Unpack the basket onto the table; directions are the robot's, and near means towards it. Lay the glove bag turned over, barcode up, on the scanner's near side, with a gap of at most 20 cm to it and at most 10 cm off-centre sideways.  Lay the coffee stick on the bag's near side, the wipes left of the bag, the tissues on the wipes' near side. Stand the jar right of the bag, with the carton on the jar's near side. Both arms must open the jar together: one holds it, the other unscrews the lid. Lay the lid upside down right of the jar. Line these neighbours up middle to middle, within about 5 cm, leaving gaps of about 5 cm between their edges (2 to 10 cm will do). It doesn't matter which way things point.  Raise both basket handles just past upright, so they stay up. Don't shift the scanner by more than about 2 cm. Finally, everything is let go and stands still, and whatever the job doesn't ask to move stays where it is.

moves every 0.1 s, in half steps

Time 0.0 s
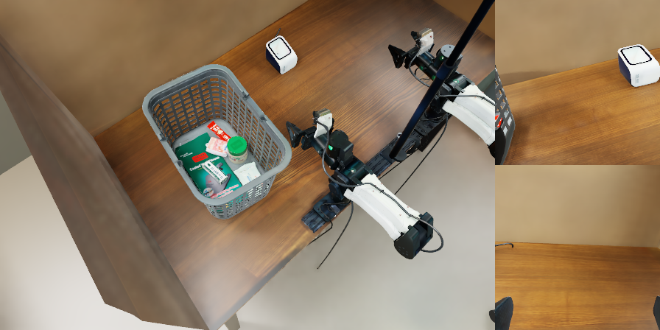C562 R630751507448501585585488552101 L535754424449507586585518549101

L499458510489496491500
L499416520480492483500
L486366522477484481500
L468344520482474485500
L443352512482466485500
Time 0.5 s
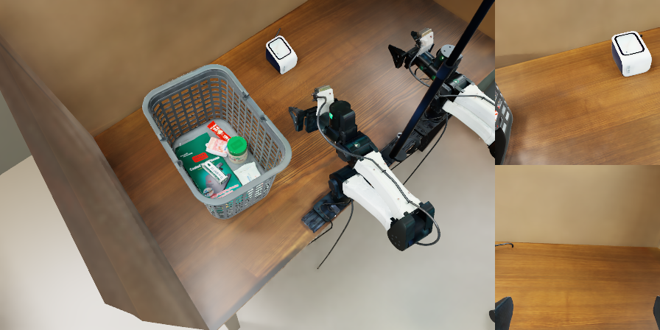C562 R630751507448501585585488552101 L536742429452530582588515546101

L430360506482464485500
L410374495483466486500
L399382486485468487500
L403406478488476490500
L418422483494484492500
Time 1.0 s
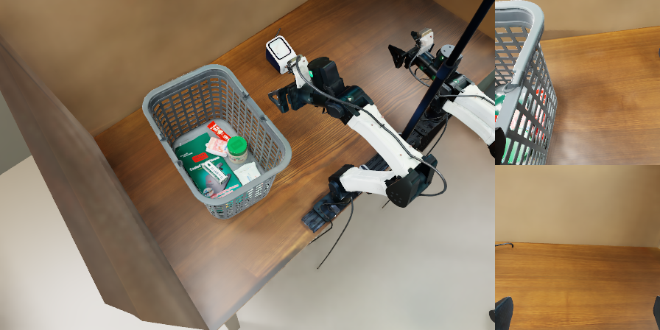C562 R630751507448501585585488552101 L516721427441555559576513564101

L428440486492492494500
L430440483494494495500
L427446481493496496500
L426452479493496496500
L427456478493498496500
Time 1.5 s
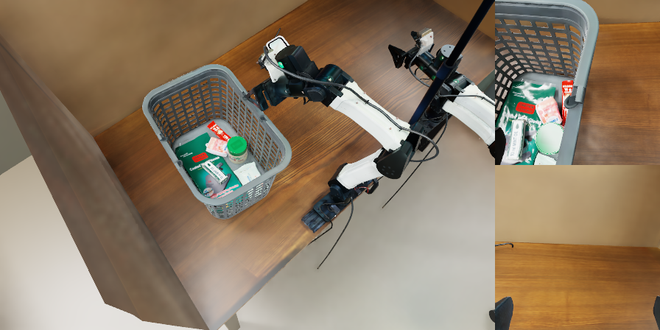C562 R630751507448501585585488552101 L500714421441565547570512570101

L426460477493498496500
L425462474494498498500
L424464472494498498500
L424468470494500498500
L428470471494500500500
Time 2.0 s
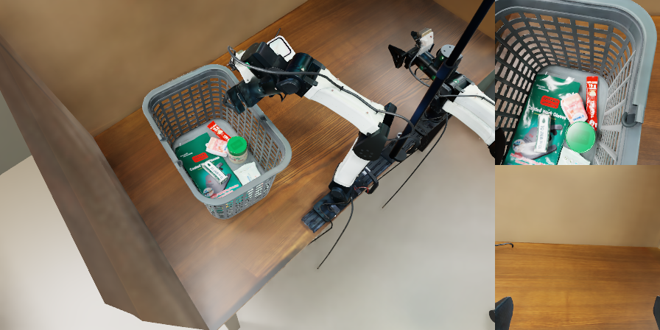C562 R630751507448501585585488552101 L484710414444573539566511574101

L450476482
L460478485497504503500
L466478484499502502500
L460480485
L466486487500502503500
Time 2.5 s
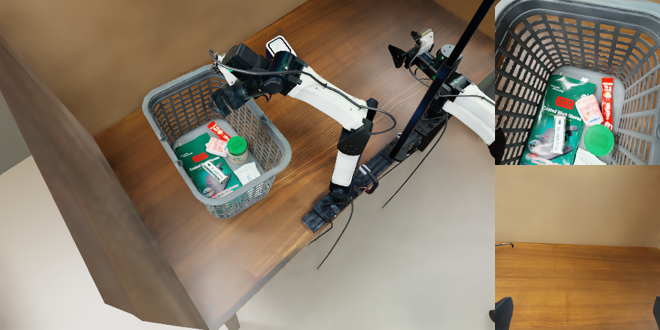C562 R630751507448501585585488552101 L476709410444575536565512575101

L472488490
L478486492500502503500
L480486493
L480486493500502503500
L479486490
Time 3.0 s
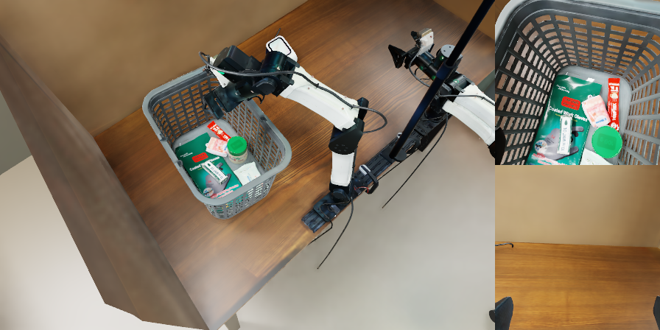C562 R630751507448501585585488552101 L472709408445576535564512576101

L481488492500502503500
L485488496
L490488499
L494490500
L496490499
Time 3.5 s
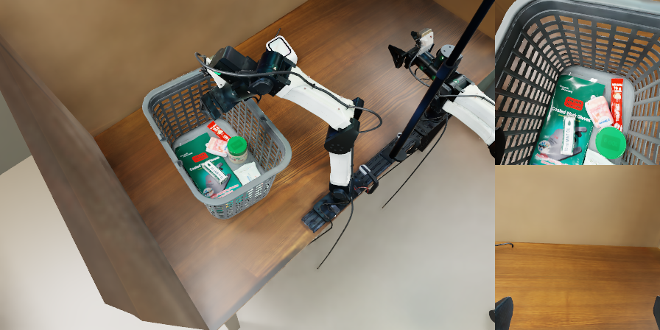C562 R630751507448501585585488552101 L470708407445576534564512576101

L496490499
L496490499
L497490500
L497496500
hold
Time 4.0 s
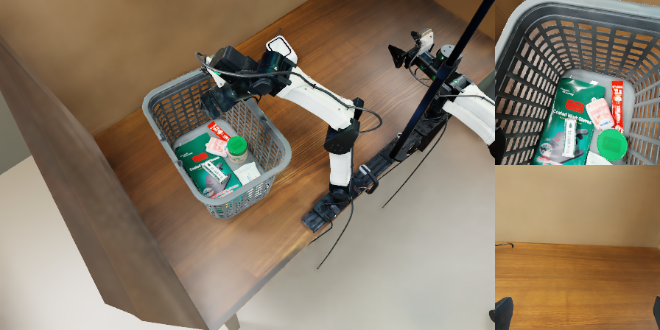C562 R630751507448501585585488552101 L470707406444575535565513575101

hold
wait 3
L500520500501488490500
L500540497502478479500
L501560493505466470491
L499570492506460465491
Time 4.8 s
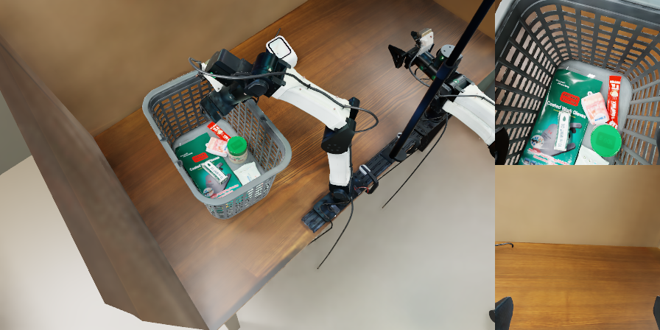C562 R630751507448501585585488552101 L469712406448579532559506580095

L503574490504456464494
L506580492504456461500
L507582495504456461500
L510582495502456460500
L511580496501454462500
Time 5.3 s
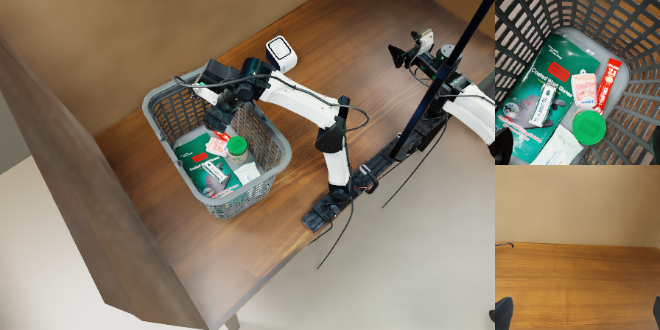C562 R630751507448501585585488552101 L470724404460588525540492591091

L513580498500454463500
L518580500498454465500
L521580500497454463500
L524580502494452464500
L526580503493452465500
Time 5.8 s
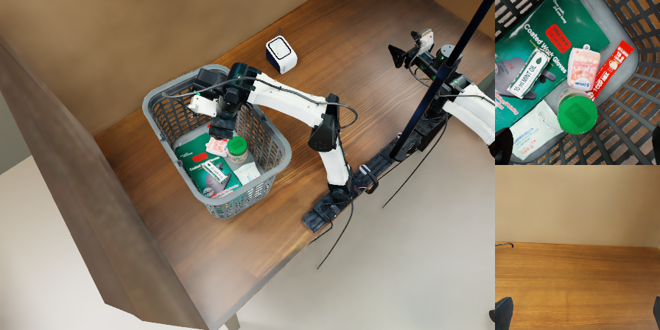C562 R630751507448501585585488552101 L472738405476596517510485598091

L529580506490452465500
L532576506489452467500
L530572507486452470500
L529566506485456474500
L526558503484462479500
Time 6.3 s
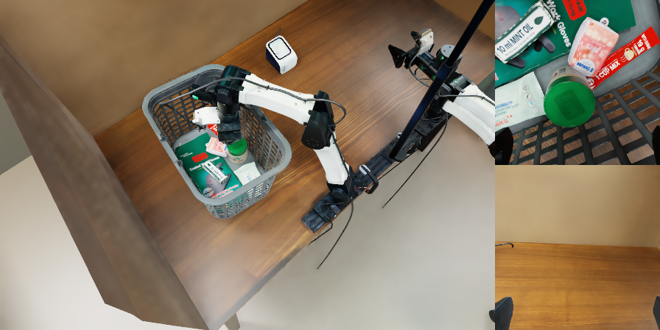C562 R630751507448501585585488552101 L477749407490599510485489598091

L521542497486474486500
L519536496486478488500
L519534496488480490500
L520536498488482487500
L518536497488484487500
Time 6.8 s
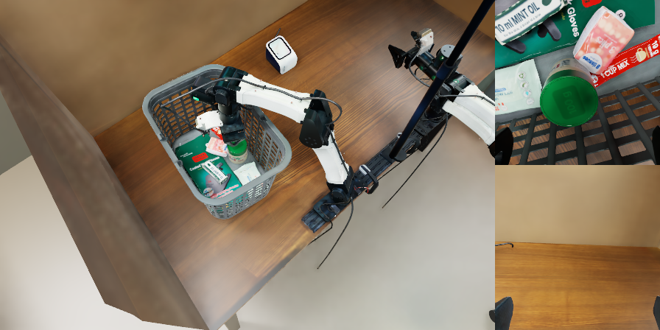C562 R630751507448501585585488552101 L479754408496600506471493595091

L517534499488484490500
L518532497488486490500
L518532497488486490500
L517528496488490493500
L515526494488492493500
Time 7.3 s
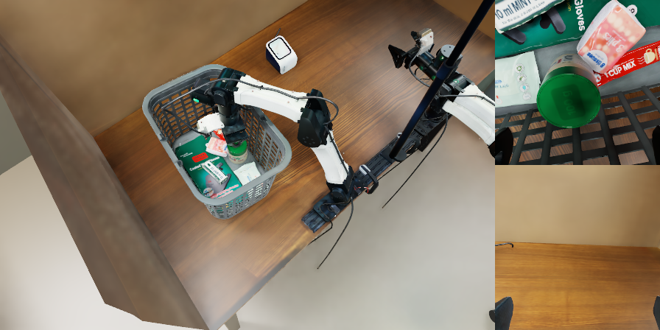C562 R630751507448501585585488552101 L480757409500600504464496593091

L514520493490494494500
L511518493490496494500
L511516493490498497500
L510516495490498497500
L510512495493498496500
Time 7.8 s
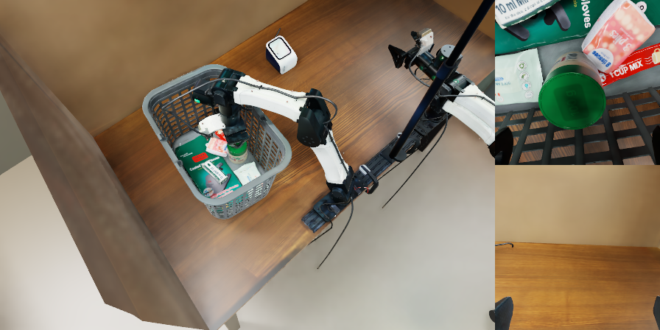C562 R630751507448501585585488552101 L481759409501600502463499593091

L504506495
L503504497
L503504497
hold
hold
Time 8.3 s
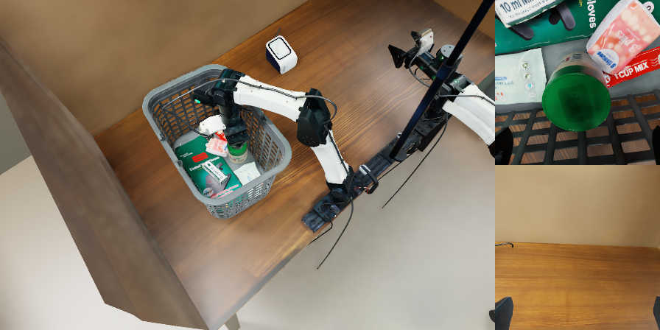C562 R630751507448501585585488552101 L481760408502600500462501593091

hold
hold
L501528496501494498507
L504554493503490497507
L507560495504488498506
L507544501504490501500
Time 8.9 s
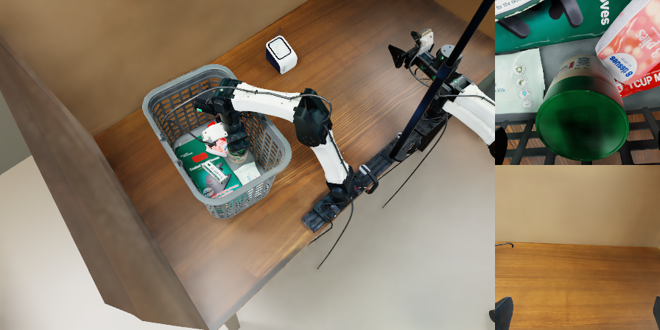C562 R630751507448501585585488552101 L483769408506600498461504592099

L505526504506492505500
L504514508508496506500
L502496507508496506500
L499480507506498508500
L494472508508498509492
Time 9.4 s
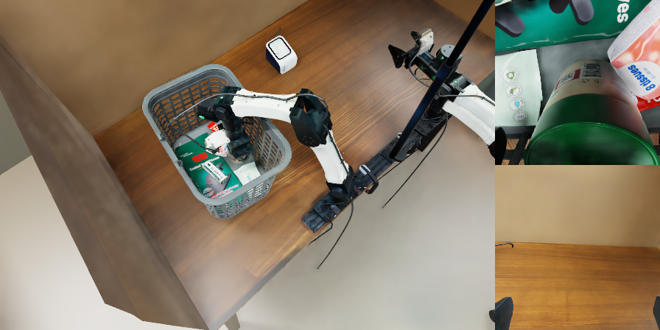C562 R630751507448501585585488552101 L485778407508600497458506591100

L494472508508498509492
L492472506508498509484
L492472506508498509484
L495476506508498509484
L496482505506500505484
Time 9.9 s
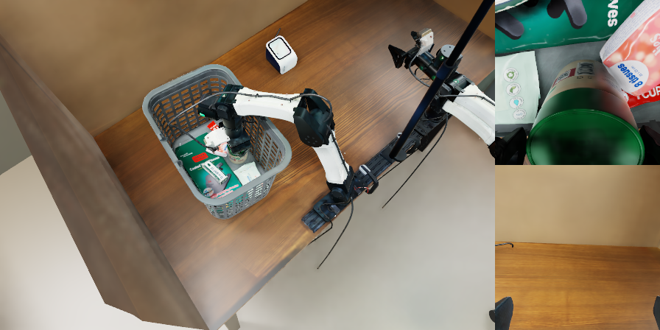C562 R630751507448501585585488552101 L484775408504600499457502590071

L500494503503500503484
L502500501501500498484
L500500500500500500484
L500500500500500500492
L500500500500500500492
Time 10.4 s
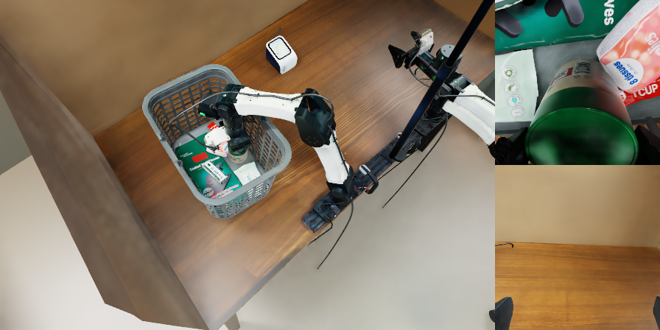C562 R630751507448501585585488552101 L484774408503600500457501590067

L500492500500500500492
L498484499
L493460499
L488436498
L474412499504508511490
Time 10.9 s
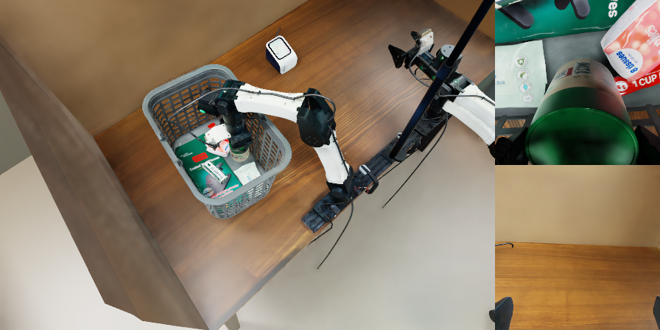C562 R630751507448501585585488552101 L485770407506600499457503590067

L468404494504516517490
L463406487505528525490
L460410479505536531490
L462406476503544534490
L467400474503548537490
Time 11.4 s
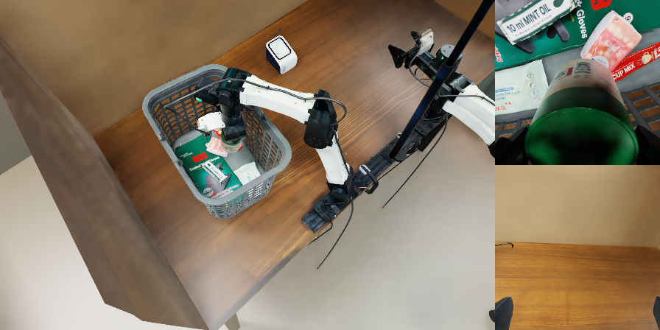C562 R630751507448501585585488552101 L479752406491600505473493596067

L476424482501536527490
L485454487499524517490
L489478491498514509490
L491486492498508506490
L491486492498506506490
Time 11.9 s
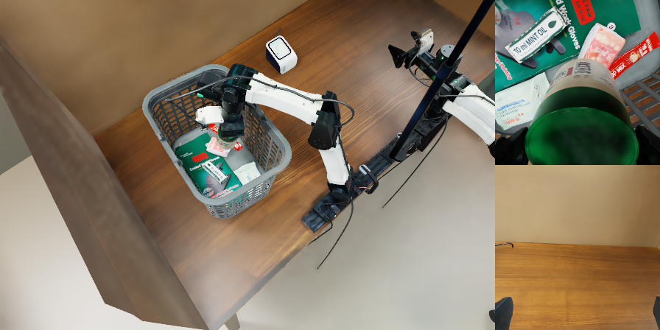C562 R630751507448501585585488552101 L478746405485599507485491598067

L492488494498504506490
L492490494499502504490
L494492495
L495494496
hold
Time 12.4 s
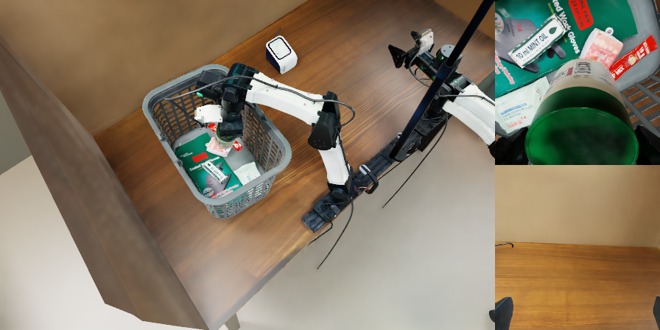C562 R630751507448501585585488552101 L477744404483598507487491599067

hold
hold
hold
L495474496499514510490
L492446494500528521490
L494424495500538528490
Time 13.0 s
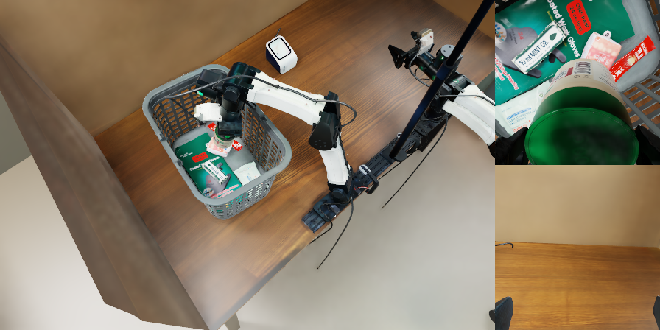C562 R630751507448501585585488552101 L476741403479597508494491599067

L498412496500544534490
L505412504499548533490
L509418508497548531490
L513424516498550530490
L519428521497550529490
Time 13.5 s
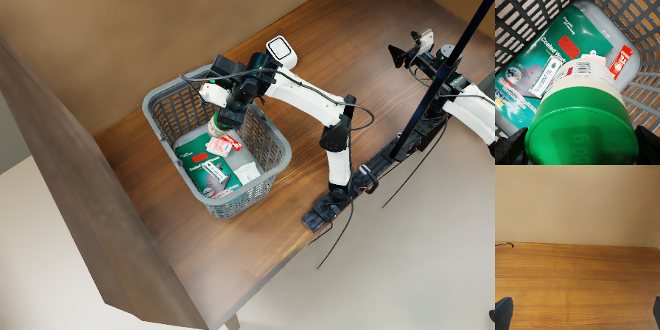C562 R630751507448501585585488552101 L477724402462591514523495597067

L524428528497552531490
L525430532497554531490
L530432539498554530490
L532438546497556529490
L532442548497556529490
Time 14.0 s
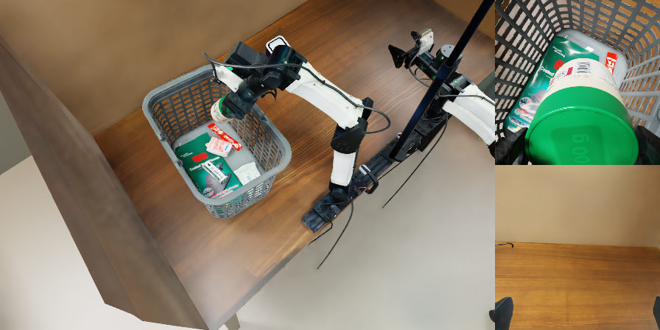C562 R630751507448501585585488552101 L481713405452585522547504588067

L536444551497556529490
L539448553498556527490
L542452556498558527490
L545462561497558526490
L548470564496558523490
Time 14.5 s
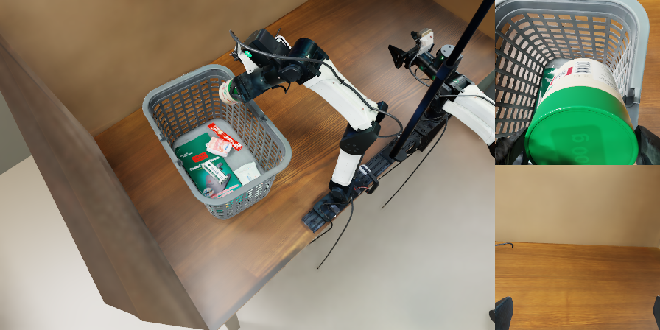C562 R630751507448501585585488552101 L489702413446576537573520565067

L550488568495560519490
L547502568490560515490
L547514571490560512490
L547518574488560511490
L549522575488558511490
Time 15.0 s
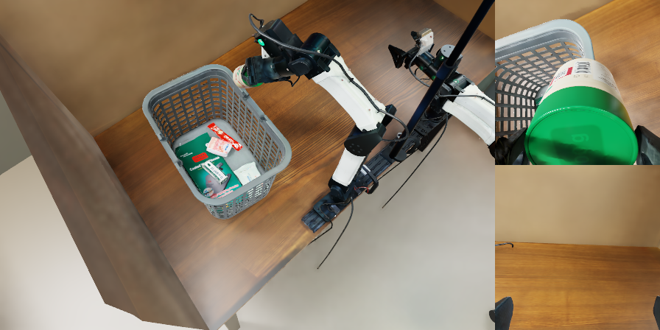C562 R630751507448501585585488552101 L498701424453574548588533535067

L549522575489558509490
L550528574489558509490
L549532575488558508490
L551538577486560507490
L548542577486560507490
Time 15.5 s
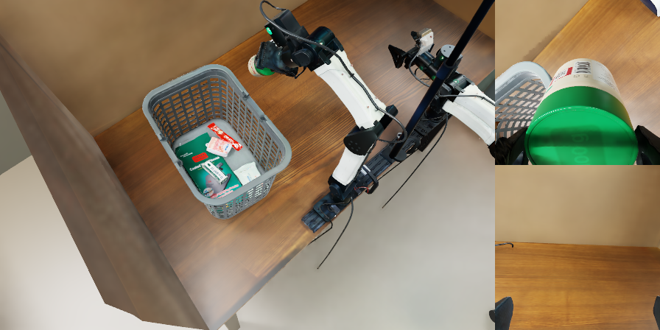C562 R630751507448501585585488552101 L507703436464575556590543500067

R473486495501486496500 L544552579485558506490
R447472489504474493500 L542562580485556503490
R446472486504474493500 L530554564487544500490
R436454483508468494500 L531554563487542500490
R427444481512464495500 L537556568489546501490
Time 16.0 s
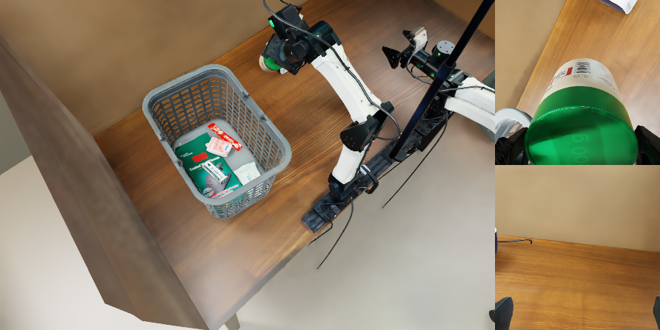C562 R621750506438504578577485562101 L514709446476578558583547471067

R438452484510468495500 L533550560490540499490
R432458482510466495500 L535558561488542498490
R422454481512462495500 L540562565487544500490
R433458483510468495500 L536556559490538497490
R429466482510466495500 L539562562488542498490
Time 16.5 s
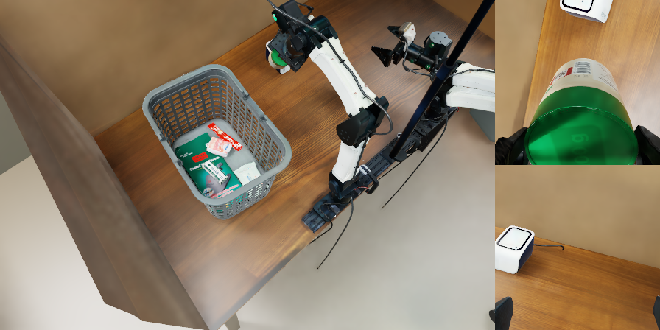C562 R609746504423506564562479576101 L519715454485581557572548450067

R420462480513462498500 L542564565487544500490
R432466482511468499500 L539558556488538498490
R429474479511466496500 L540564558488542498490
R420476477513464498500 L543564560489544501490
R431468479513470500500 L541556553491538498490
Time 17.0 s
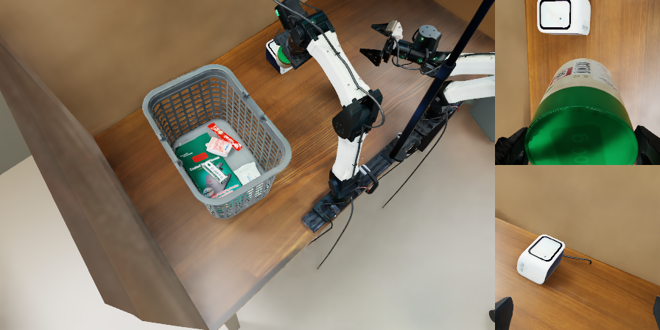C562 R595745502412508548544475586101 L525722463494585553556547432067

R430486475511468499500 L546562557490542499490
R423486474514464502500 L548566558489544501490
R434486479510470501500 L544558553490538499490
R434496473511468499500 L546562554490542499490
R426496469513464503500 L546560557492544504490
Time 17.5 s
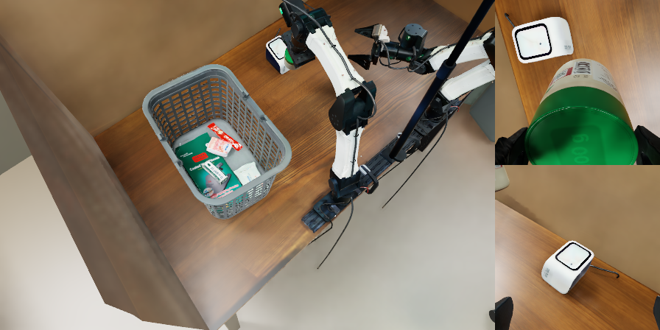C562 R584747499406509533529471591101 L531730469501588547539543419067

R435496474510470501500 L541548550494538500490
R442508469508470499500 L544550550494538500490
R443500468510472503500 L542546549496538502490
R442508469509472502500 L545548549496538502490
R458502478509480502500 L536540538496528499490
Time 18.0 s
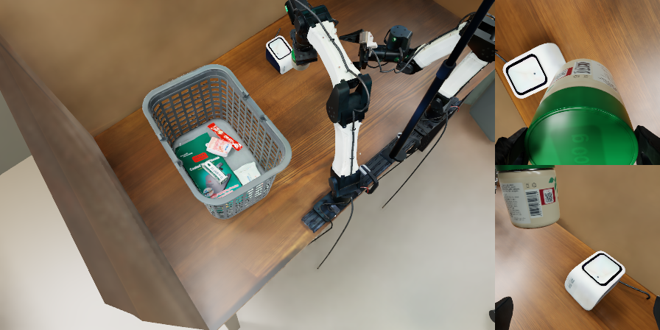C562 R572753493402509515511467594101 L538739477508591542515540410067

R466498482507482504500 L530536533497524497490
R469496481509484505500 L527532533498522499490
R469498481507484504500 L531534531497522497490
R471498481506484502500 L530534530495520496490
R473494485506486505500 L526532528495516496490
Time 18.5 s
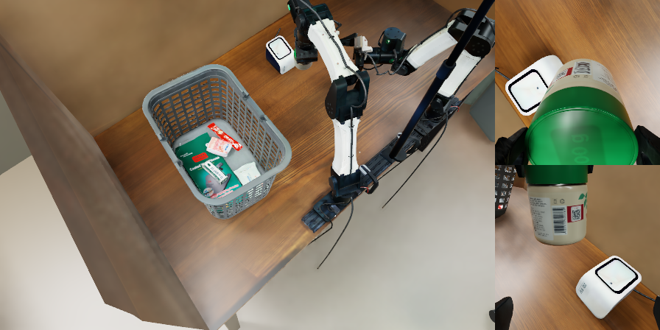C562 R568755491401509508504465594101 L540741481509591540504540408067

R475494487506488505500 L525532523495516496490
R475498487505488504500 L527532520495514496490
R475496487506488502500 L527534520495514496490
R478492489505490504500 L524532518495512496490
R484490491505492504500 L520530517495510496490
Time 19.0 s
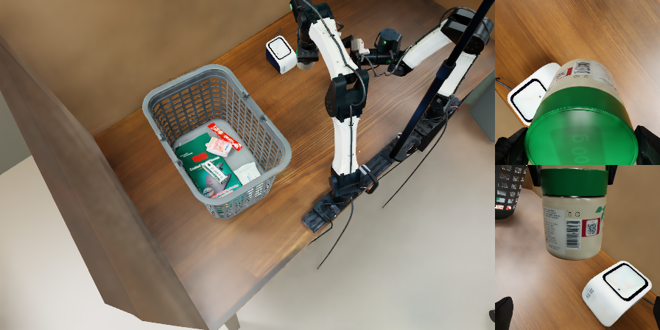C562 R566757489401509504500465594101 L543743482511592538498539408067

R487490494505494504500 L516526516497508495490
R487488494505494504500 L516524516497506495490
R487486494503494505500 L517524514495504493490
R488486495503494505500 L515524513496504492490
R490490497 L515522510496504492490
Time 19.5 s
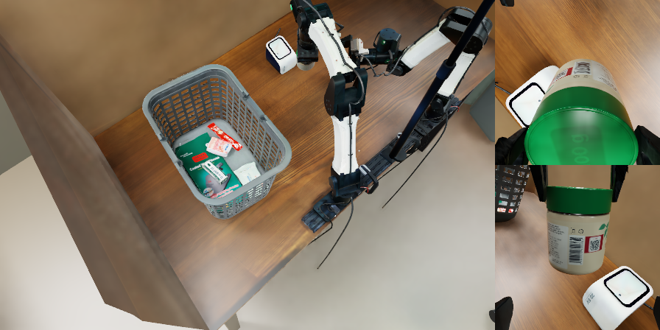C562 R565756489400508502499463593101 L543745484511592537496537407067

R494496498 L512512505498502493490
R497496497 L510504503
R500500500 L507500501
L504500501
hold
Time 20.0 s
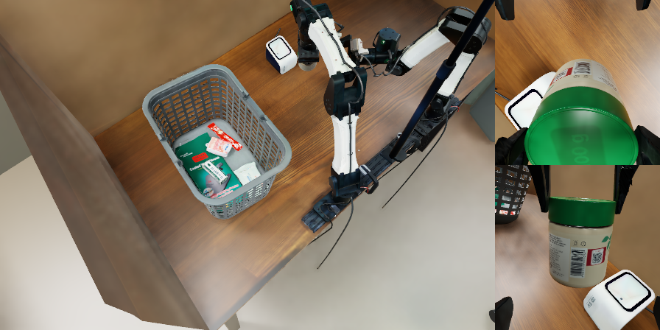C562 R564756488400507500498463593101 L544746484514592537496537407067

hold
hold
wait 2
R470500501
R448500500500500503500
R448500500
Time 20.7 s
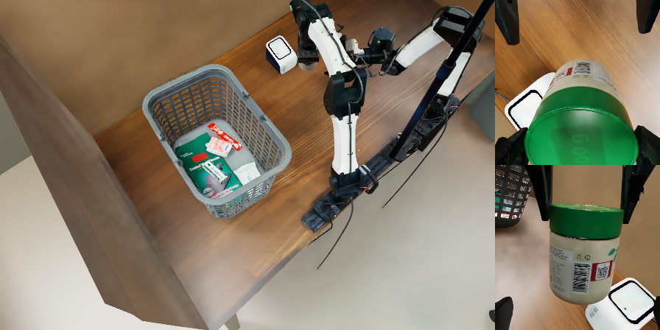C562 R559756487400506498496462593101 L545746484514592536496537407067

R456504505
R462502507499506502500
R462502507
R468504507499504502500
R478502508
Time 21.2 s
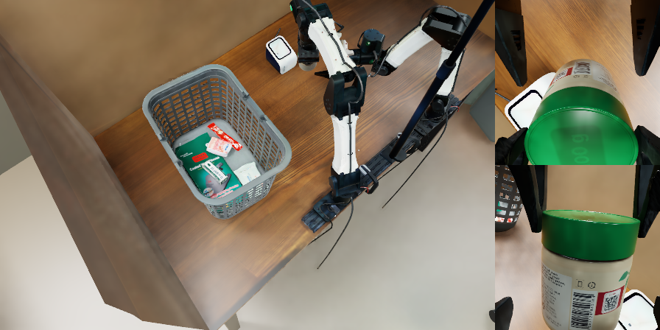C562 R551756488400505497496461592101 L545746484514592536496537407067

R482502506
R483500504
R482500503
R482502506497506500500
R482506506496506499500
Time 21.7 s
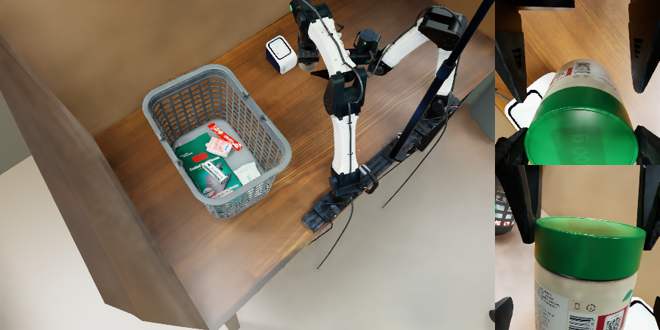C562 R547756488400504497496461592101 L545746484514592536496537407067

R488508505496504499500
R493504505496504499460
R496502505496504499460
R496502505496504499460
R498502506496504499460
